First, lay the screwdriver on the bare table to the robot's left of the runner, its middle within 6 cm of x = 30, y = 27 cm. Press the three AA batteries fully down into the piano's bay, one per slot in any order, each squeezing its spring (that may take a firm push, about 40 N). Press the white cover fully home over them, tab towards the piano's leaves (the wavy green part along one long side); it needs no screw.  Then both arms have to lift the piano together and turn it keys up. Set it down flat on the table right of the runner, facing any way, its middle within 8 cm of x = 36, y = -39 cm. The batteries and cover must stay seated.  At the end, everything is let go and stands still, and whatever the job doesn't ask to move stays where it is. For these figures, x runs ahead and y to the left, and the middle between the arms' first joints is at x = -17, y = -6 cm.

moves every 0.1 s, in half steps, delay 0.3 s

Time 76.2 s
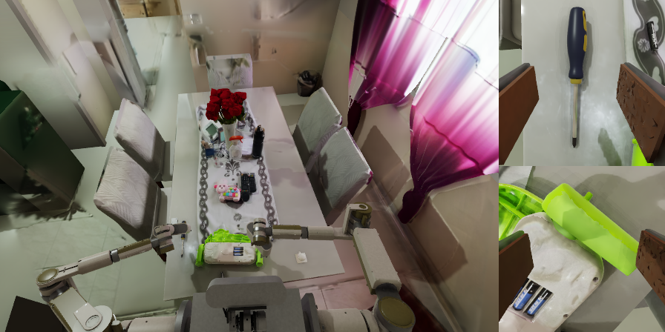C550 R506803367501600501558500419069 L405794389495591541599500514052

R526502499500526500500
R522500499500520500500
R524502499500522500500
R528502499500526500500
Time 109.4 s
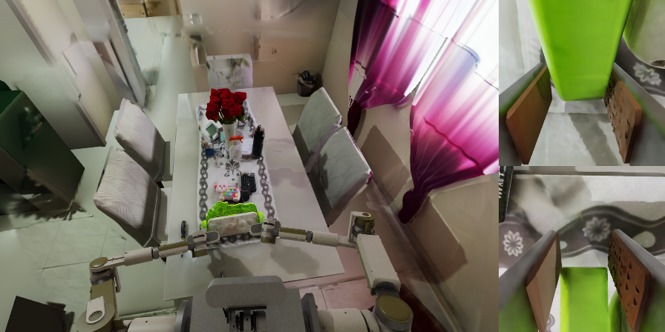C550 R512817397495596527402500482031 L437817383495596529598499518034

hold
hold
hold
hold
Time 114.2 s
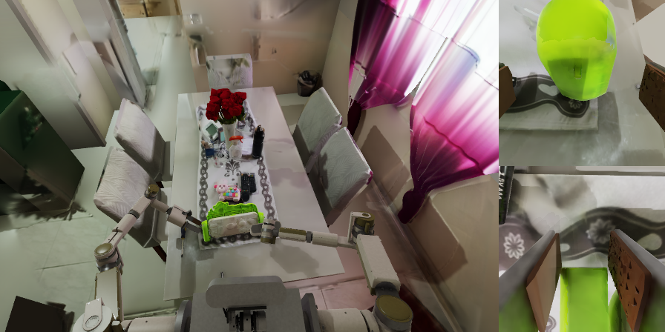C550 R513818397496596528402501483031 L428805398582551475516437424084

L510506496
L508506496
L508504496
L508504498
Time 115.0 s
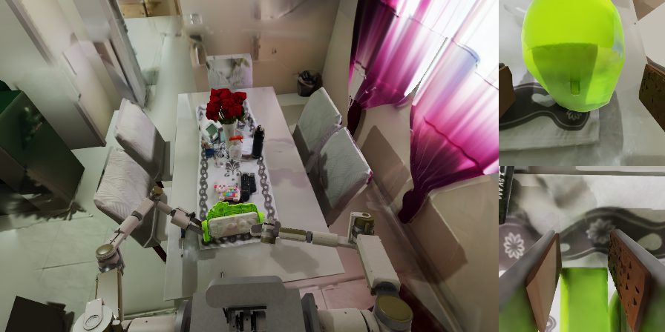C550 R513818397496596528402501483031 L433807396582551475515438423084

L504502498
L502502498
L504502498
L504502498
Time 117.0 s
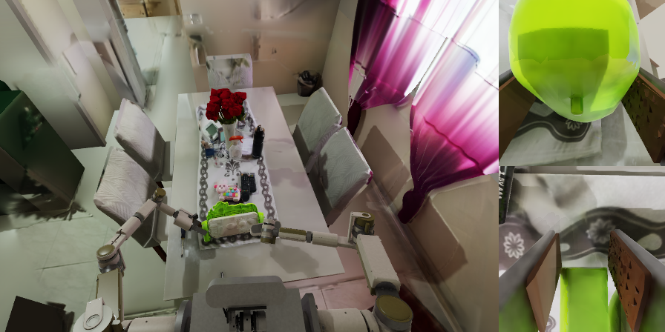C550 R513818397496596528402501482031 L436809395582551475515438423057

hold
R500500500500500500516
R500500500500500500516
R500500500500498500507
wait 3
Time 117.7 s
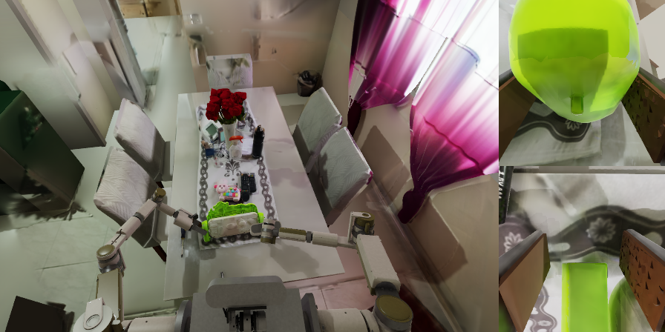C550 R513818398496596528401500483046 L436809395582551475516437424057

R500488494500502500500
R500478490
R500476490500504500500
R502484494
R498482500496510502500
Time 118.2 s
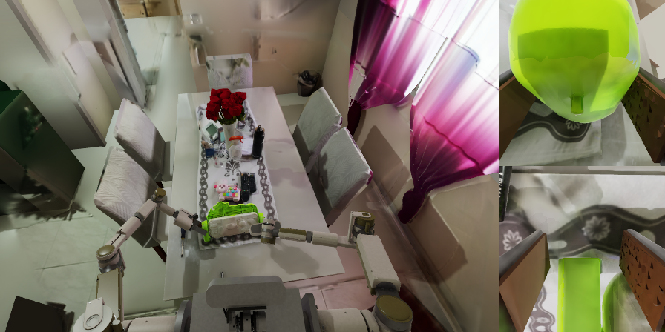C550 R512816397495596528401500483046 L436809395582551475516437424057

R494476504492518504500
R494478508496516502500
R492480508496516502509
R489478512494518504509
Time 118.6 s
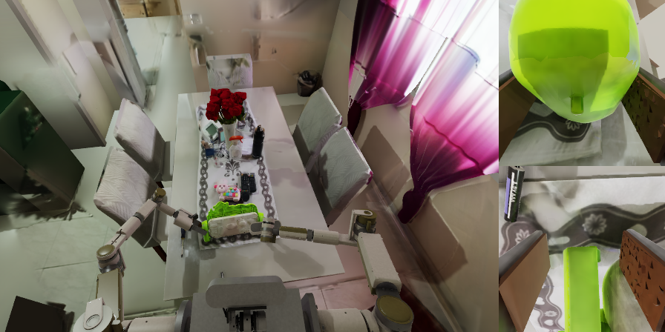C550 R512812396496596526401499490046 L436809395582551475515438423057

R487476515492520504500
R492484510496514502500
R491484512496512502505
R489482514494518502505
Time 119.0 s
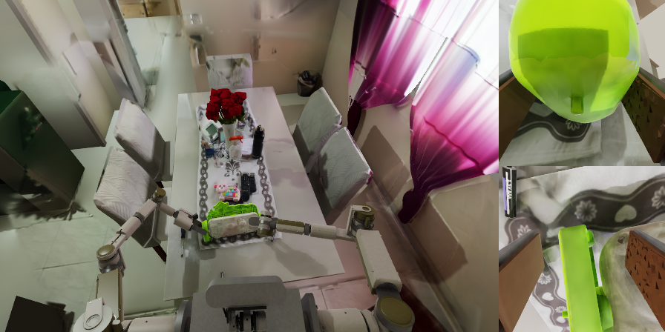C550 R511808397497597523400497501054 L436809395582551475515438423057

R487478515494520502500
R489486512496512502500
R492484510496514502506 L500500498502500500490
R490480510492522504506 L502500496504500500490
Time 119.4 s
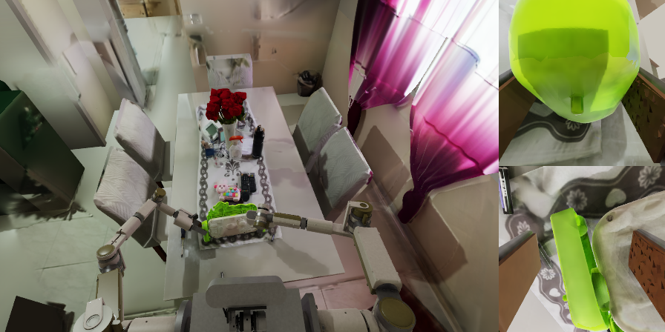C550 R508804400499598518401496516059 L436809395582551475515438423057

R487478513492522504500 L500500496504500500490
R487478511492522502500 L498500498506500500490
R486474509492524504500 L500500496510500502490
R488478507494520504500 L500498494510500502490
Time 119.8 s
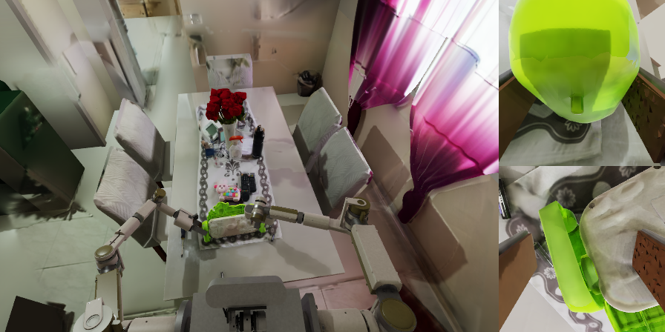C550 R506800402499599513405495530064 L436809395582552476515439422057

R490478506494520502500 L498498494508500500490
R488474503492524504500 L498500494510500502490
R488476503494520504500 L500500494510500502490
R490478500494520502500 L500498492512500503490
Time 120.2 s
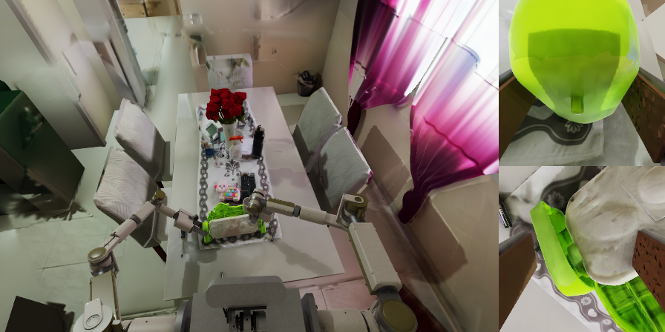C550 R504796404499600508411496546064 L437809394582554479516444419057

R490474496492522502500 L500500492514500503490
R490476498492520504500 L500500490512502501490
R490476498494522504500 L500500492512500503490
R492474494494524504500 L500500492512500503490
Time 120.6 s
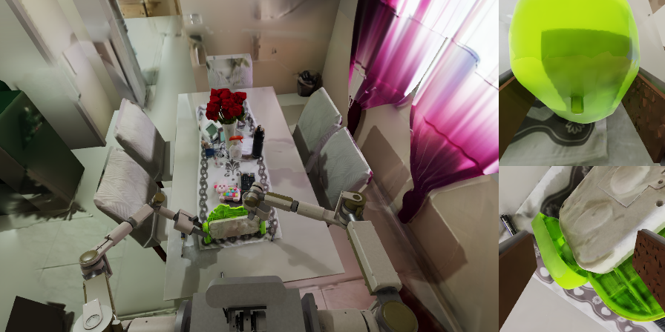C550 R502791404498600502421497561064 L437809393581557484517452414057

R492474492492520502500 L498500492512500503490
R492474492492520502500 L498502492512500503490
R490476492494522504500 L500500490512500503490
R492476490494522504500 L500500490514500503490
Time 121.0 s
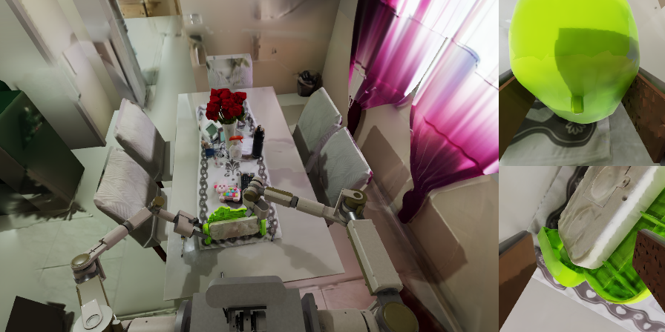C550 R500786403495600497432499573064 L438809392580559489517460410057

R496486494496512502500 L500500492508500500490
R494486498496512502500 L498502494506500502490
R488480493492522504500 L500502494512500503490
R490484494494518502500 L500500494510500500490
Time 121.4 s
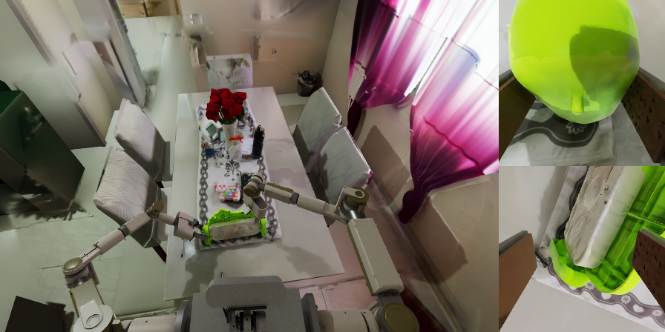C550 R498781401492599493444502583064 L438809390579561494517469407057

R486488499494518502500 L500502494508500502490
R480490501492524504500 L500502492510498502490
R478498507490528504500 L500502492512500503490
R477504511490528504500 L498502494510500502490
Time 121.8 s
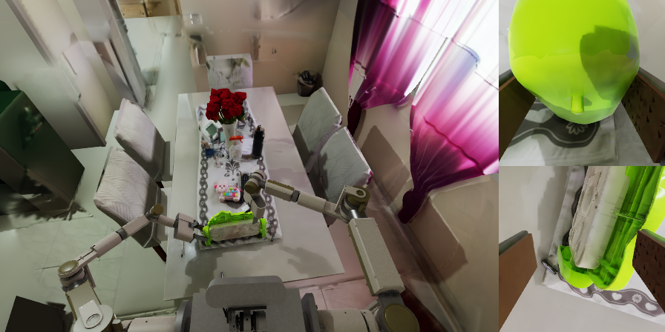C550 R496778399490599489456505590064 L438809389578562498517476404057

R477510511492524504500 L498502494508498502490
R479514511494518502500 L500502496
R484512509496512502500 L500502496502500500490
R484516507
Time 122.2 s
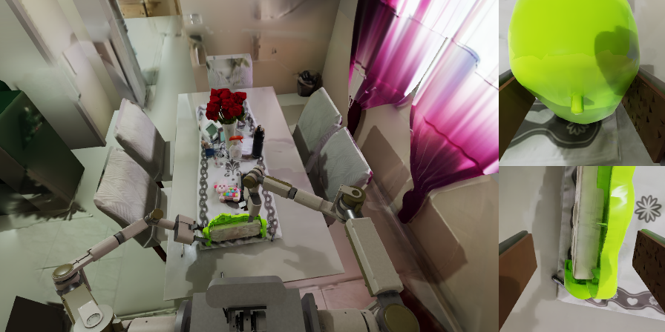C550 R492777401485598485475511596064 L439809388577563504517484403057

R486522505
R486524503
R490516504
R494518498
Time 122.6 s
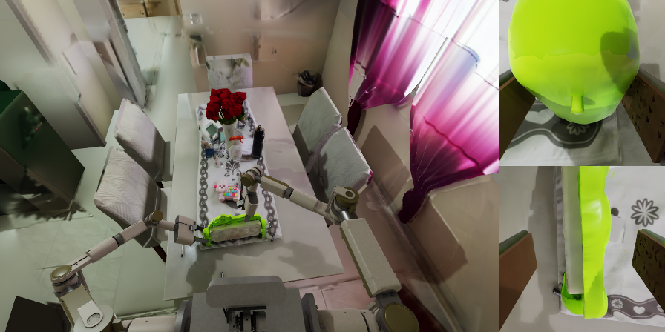C550 R489780403482597484482513598064 L439809388577563505517486402057

R494524496
R494526496
R494524496
R496522494
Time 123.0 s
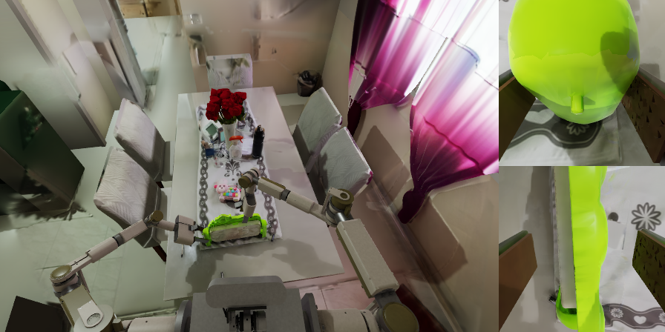C550 R486785403482597483482514597064 L439809388577563505517486402057

R498514496
R498512498
R496516498
R496514498
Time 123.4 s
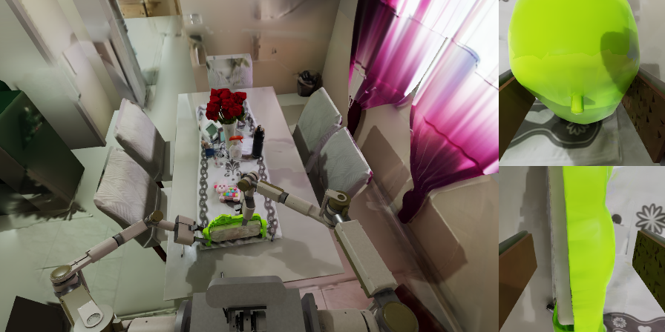C550 R486789402482597483482514597064 L439809388577563505517486402057

R498504498500500500460
R500500500500500500460
R500500500500500500463
R500500500500500500478
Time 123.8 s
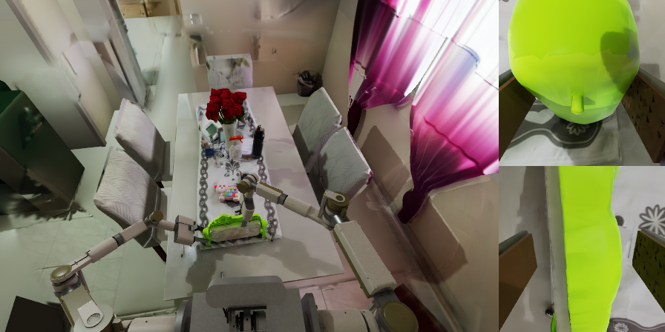C550 R485792402482597483482514597054 L439809388577563505517486402057

R500500500500500500484
R500500500500500500484
R500500500500500500484
R500490500 L498490500
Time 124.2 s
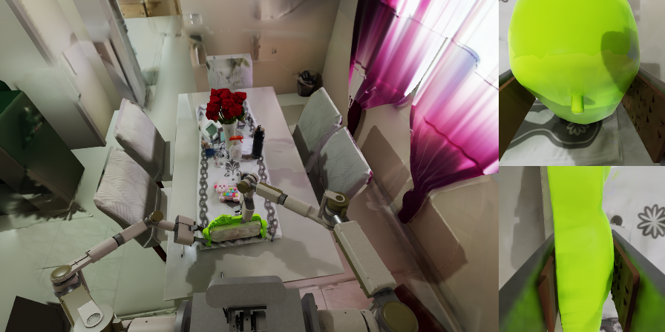C550 R485792402482597483482513598024 L439809388577563505517487402057

R500478500 L498478500
R500466502 L500466500
R500458502 L500458500
R500474502 L498474500
R500492502 L500492502
hold
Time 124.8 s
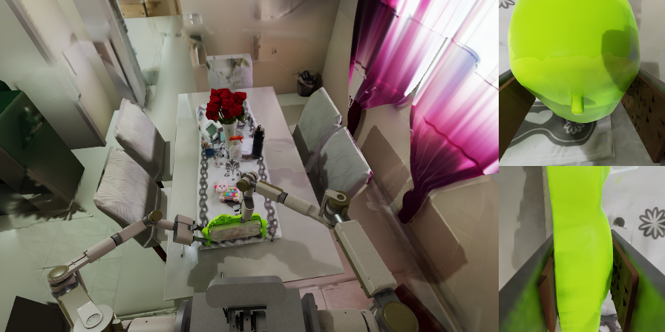C550 R484787401482597482482515597023 L438805387577564505517487402057

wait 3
R510500502502496500490 L512500497502494500490
R520500503504492500490 L524500495504492502490
R526500503506494502490 L526500493506492502490
R526500503506494502490 L526500491506492500490
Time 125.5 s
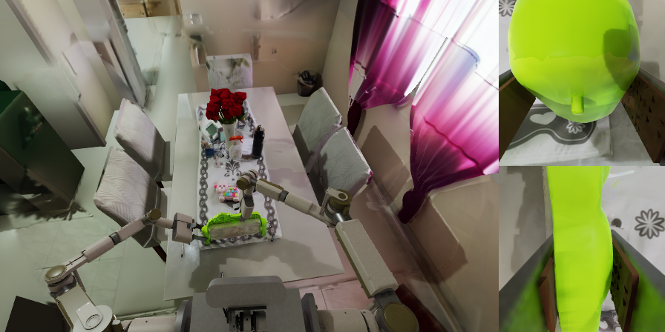C550 R485785402482597483482513597023 L438803388577564506517488402057

R526500503506492500490 L527500489504492500490
R514500503 L516500495
R516500503504498502490 L516500497504496500490
R522498503506494502490 L524498497506494502490
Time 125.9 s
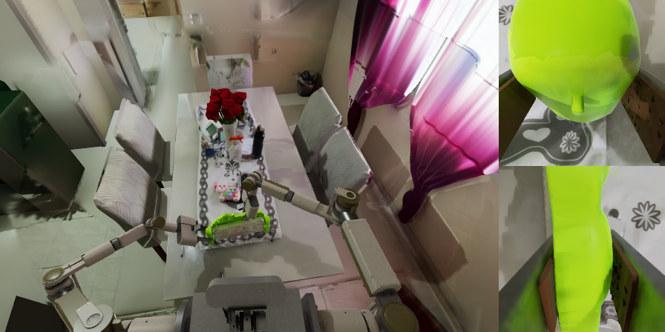C550 R489784402482597486476510597023 L443803386575565512523492403057

R526498503506494500490 L528498491504494502490
R526500503506494502490 L526500493506494500490
R526500503504494502490 L528500493506492500490
R526498503504494500490 L528500493504492502490
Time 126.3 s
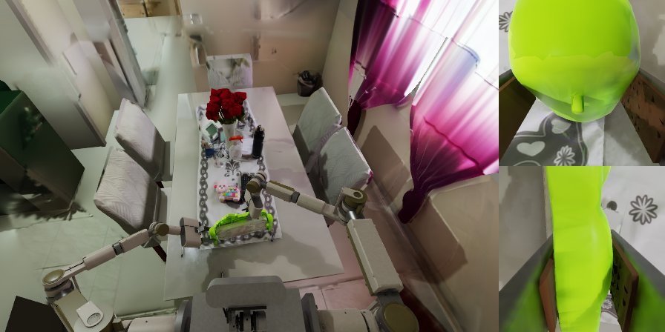C550 R493784403481598489472505596023 L448803386574565519527496404057

R522498501506496500490 L524500493504494502490
R522500503506496502490 L524498493506496500490
R524500503506494502490 L526498493506494500490
R526498503506494502490 L528498495506494502490
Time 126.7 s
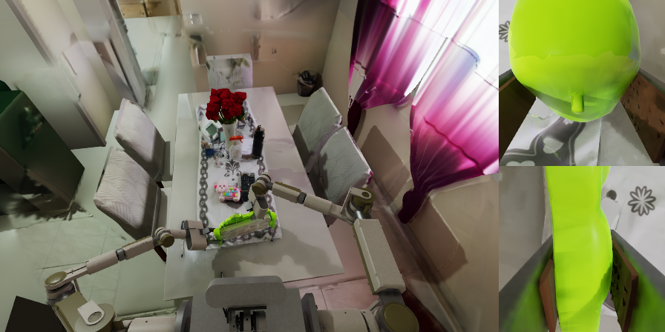C550 R498784404481598492467501594023 L454803385572565525532500405057

R526498503504496502490 L530498493504494502490
R528498503504494502490 L530498495506494502490
R526498503506494502490 L528498495506494502490
R526498503506496502490 L528498493506494502490
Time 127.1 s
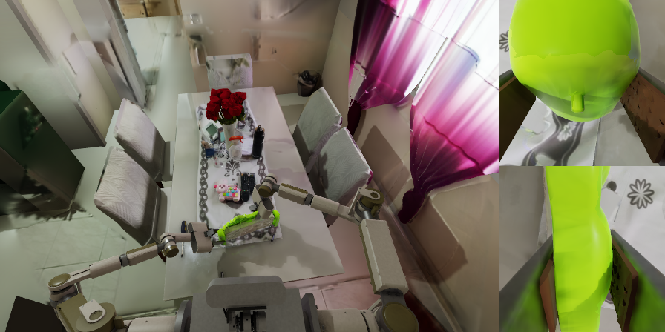C550 R503784404479598496462496592023 L459802384570565532537506407057

R518500501504496502490 L522498495
R518500501504496502490 L522500495504496500490
R524500503506496502490 L526498497506494502490
R526500503506496502490 L530498493504494502490
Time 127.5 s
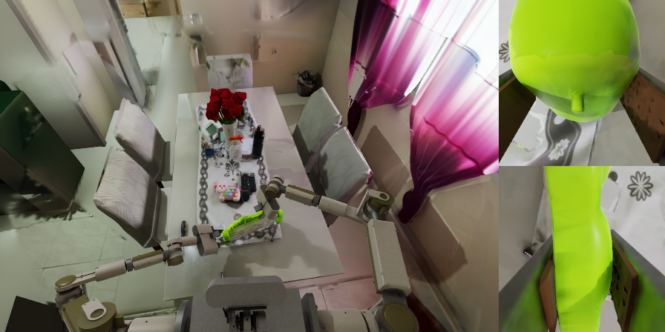C550 R509783405477597499458491590023 L465802383567564537541510409057

R526500501504496502490 L530498493504494502490
R526498503504496502490 L530498495506494502490
R528498503506496502490 L530498495506494500490
R526500501506496504490 L530498493504496500490
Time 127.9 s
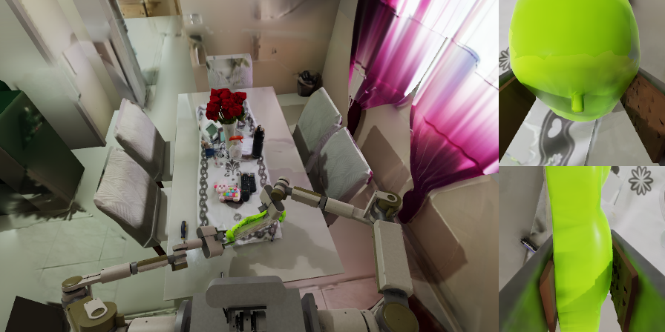C550 R512783405476597501455487588023 L470802383564564542544514411057

R518500499 L522496495504496502490
R520500501504496502490 L524496497504496502490
R524500503506496502490 L528498495504496502490
R528500503504496502490 L530498495504496502490
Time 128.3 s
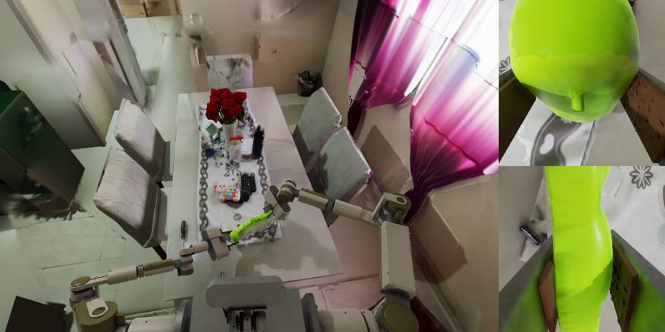C550 R518783405473596504452483586023 L475801382561563547547519414057

R528500501504496504490 L532498495504494502490
R528500501506496502490 L532498495506494502490
R528500503506496502490 L532496495506496502490
R526500503504496504490 L530498495506496502490
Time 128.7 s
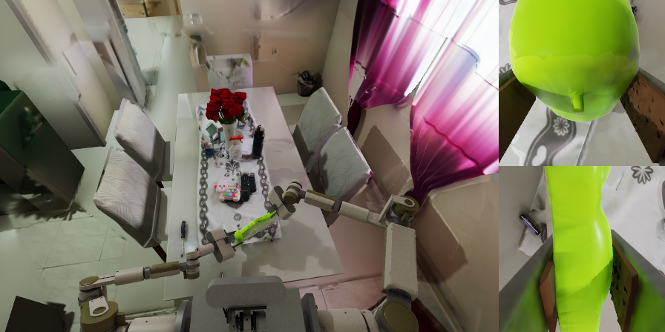C550 R522782406471596507449479583023 L480801382558563552550523416057

R520502501 L524498497
R522502501504498502490 L522500495504498502490
R524500501506496504490 L526498497506496502490
R528500501504498504490 L532498495504496502490
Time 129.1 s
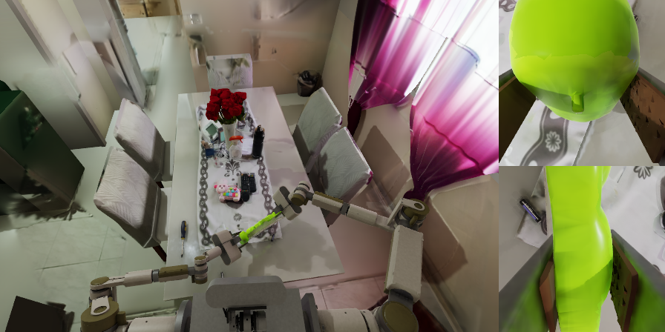C550 R528782406468594509446474580023 L487801381554562557553528420057

R526500501504498504490 L532498495504496504490
R528502501506496504490 L532498497506496504490
R528502501506496502490 L532496497506496502490
R528502501504498502490 L530498495506496502490
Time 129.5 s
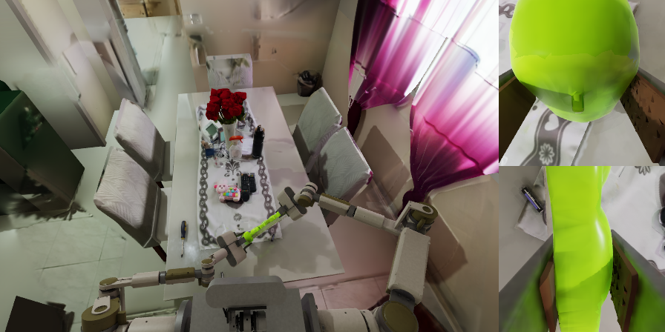C550 R533782407466593512444470577023 L492801381551561561554531422057

R520500503502498504490 L522500497
R520500501504498504490 L524498497504498502490
R526502501506496504490 L528498497504496504490
R530504503504498502490 L532498495504498504490
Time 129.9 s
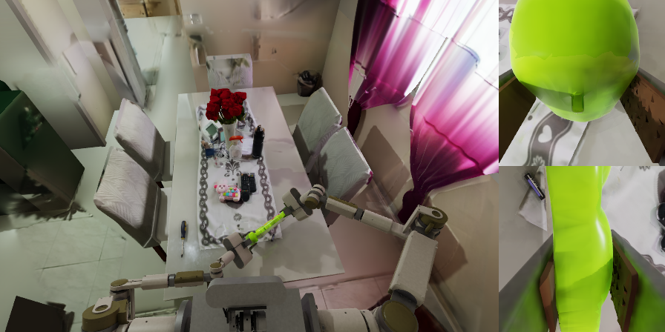C550 R538782407463592514442465574023 L497801381547560565557536426057

R528502503504498502490 L532496497506498502490
R528500501504498504490 L530498497506496504490
R528502501504498504490 L530498495506496504490
R528502501504498504490 L532498497506498504490
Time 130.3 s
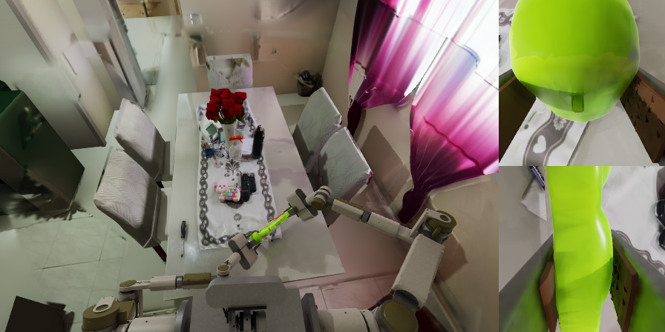C550 R543783408460590516441461571023 L503801381543559568558540429057

R522502501504498504490 L524498497
R522502501504498504490 L524496497504500504490
R526502501504498504490 L528498499506498504490
R528502501504498504490 L532498497506498504490
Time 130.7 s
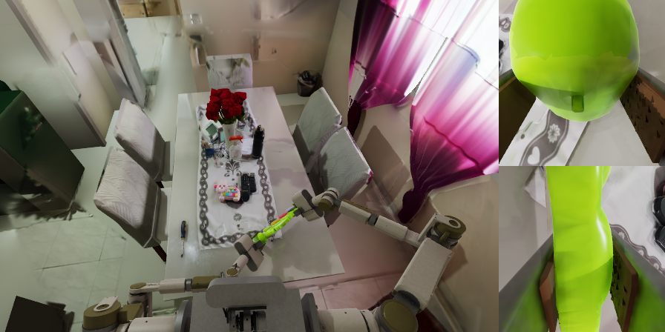C550 R549783408456588519440456567023 L509801381539557572559545432056

R528502501504498504490 L530500497506496504490
R528502501504498504490 L530498497506498504490
R530502501504498504490 L530500497504498506490
R528502501504498504490 L530498499504498506490
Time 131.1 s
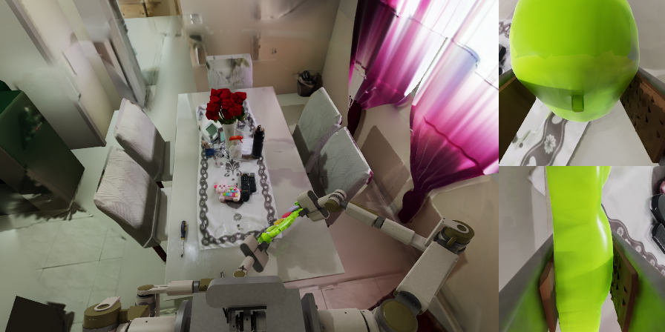C550 R554783408453586521440452564023 L514801381536556575559549436056

R522502501504498504490 L524498499
R522504501504498504490 L524498497506500504490
R526506501504498504490 L526502499506498504490
R528508501504498504490 L528504499504498504490
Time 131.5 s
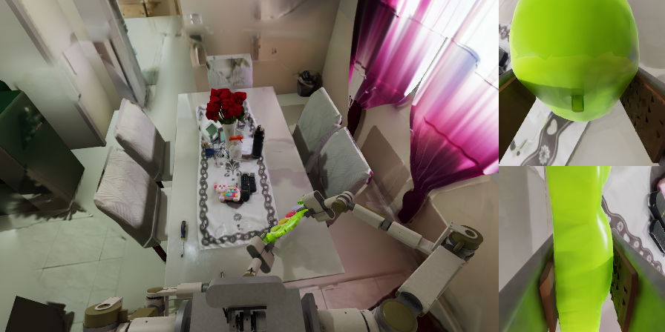C550 R560783409450584522440448561023 L520801381532555577559553438056

R528506501504498504490 L528502499506498506490
R528506501504498504490 L530502497506498506490
R528506499504498504490 L530502497506498506490
R528508499504500504490 L530502499504500506490
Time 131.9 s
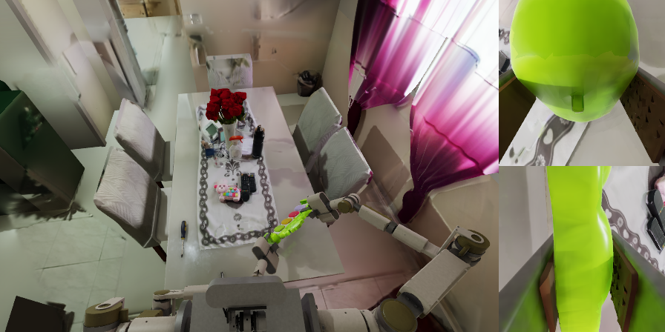C550 R565784409447581524441444558023 L525801381529553580558557442056

R518506501 L520498499
R518508501502500504490 L518502499504500504490
R522512501504498504490 L522510501506498504490
R524516499504498504490 L526510499504500504490
